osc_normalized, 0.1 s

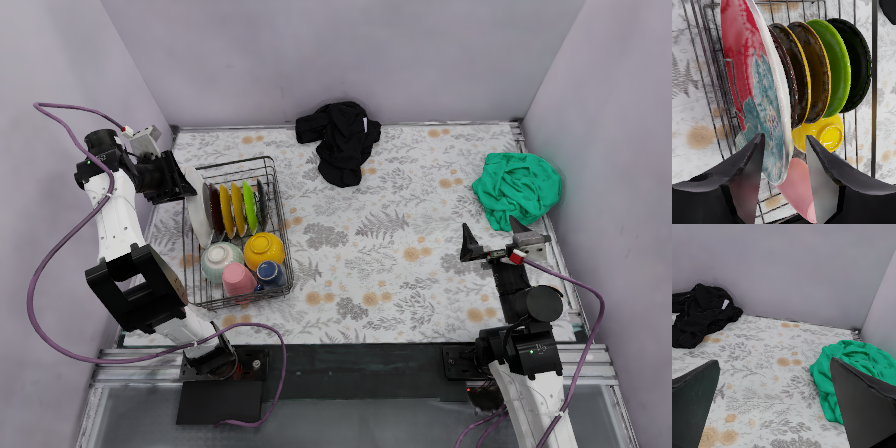R 221 -275 270, 96 14 24, 11 -99 11, 90. L 350 389 221, 59 -29 -75, 5 -92 40, 33. Camera -181 17 960, 51 2 -86, 0 -100 -3

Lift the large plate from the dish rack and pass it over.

[0.000, 0.000, 0.000, 0.000, 0.000, 0.000, -0.99, 0.005, -0.005, -0.016, 0.000, 0.000, 0.000, 0.28]
